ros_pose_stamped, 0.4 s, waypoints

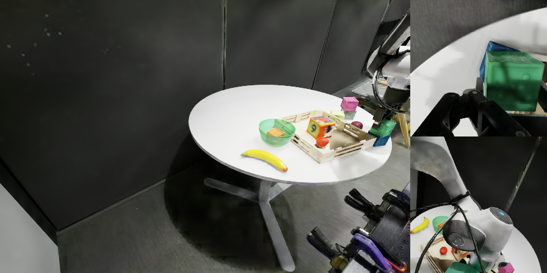R 370 -475 85, 0 0 -100, 15 99 0, 65. Camera 198 525 542, 69 -46 -56, -57 -82 -4
pose: {position: {x: 0.3701, y: -0.4749, z: 0.0848}, orientation: {x: -0.074, y: -0.997, z: -0.002, w: 0.000}}
gripper: {position: 0.0646}

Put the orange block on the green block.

pose: {position: {x: 0.3703, y: -0.4725, z: 0.1165}, orientation: {x: -0.071, y: -0.998, z: -0.001, w: -0.002}}
gripper: {position: 0.0743}
